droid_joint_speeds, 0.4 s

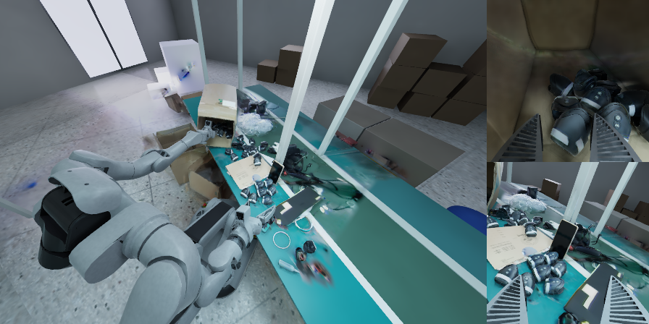R joints -156 5 4 -166 -21 -23 16, 356 -255 186, 92 1 -40, 14 -94 31, 119. L joints 45 12 12 -52 -24 31 31, 826 416 73, 75 43 -50, 41 -90 -15, 74. Camera -2 -358 871, 59 33 -73, 50 -87 1

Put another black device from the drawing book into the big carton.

[0.00, 0.00, 0.00, 0.00, 0.00, 0.00, 0.00, 0.01, 0.18, 0.01, -0.05, -0.41, -0.04, 0.22, 0.12, 0.37]
